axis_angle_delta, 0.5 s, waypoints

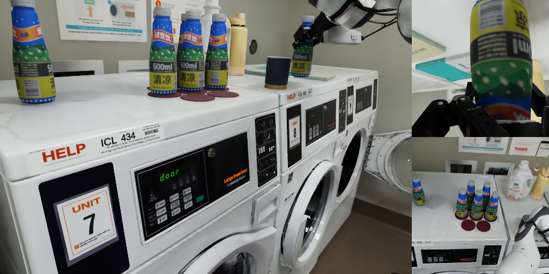R 643 -619 139, 69 -40 -60, 49 87 -1, 61. Camera 202 432 145, 61 -72 -33, -75 -66 5

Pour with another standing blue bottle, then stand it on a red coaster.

position: -0.6 0.5 0.3; rotation: -0.07 1.00 -0.06 1.7; gripper: 2.1
